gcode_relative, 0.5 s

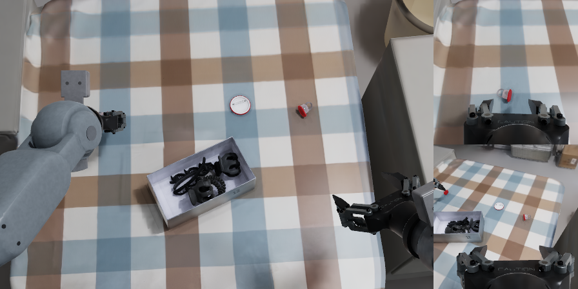R 410 -255 233, 62 26 -74, 38 -93 0, 89. L 628 184 59, 47 -3 -88, -3 -100 2, 61. Camera 110 -14 1171, 38 -2 -93, -5 -100 0

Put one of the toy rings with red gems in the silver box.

T1 G91 G1 X0.0 Y0.0 Z0.0 A0.0 B0.0 C0.0 S90.1
T2 G91 G1 X5.8 Y1.4 Z-6.7 A0.5 B0.1 C-0.1 S62.0
